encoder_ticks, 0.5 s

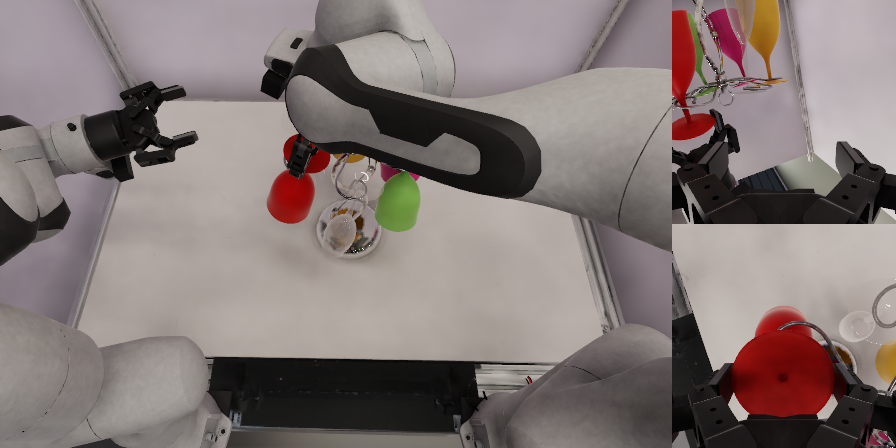R joints 36 -16 5 -127 14 123 -80, 358 69 375, 3 27 -96, 94 -33 -7, 73. L joints 14 -6 18 -146 -82 81 -74, 446 278 366, 34 -94 5, 92 35 18, 85. Camera -98 9 947, 50 2 -87, 3 -100 -1
2463,1870,2109,598,2209,3444,1142,73,2211,1985,2251,391,1120,2975,1209,85

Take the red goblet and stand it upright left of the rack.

2479,1924,2089,652,2237,3420,993,32,2211,1985,2251,391,1120,2975,1209,85
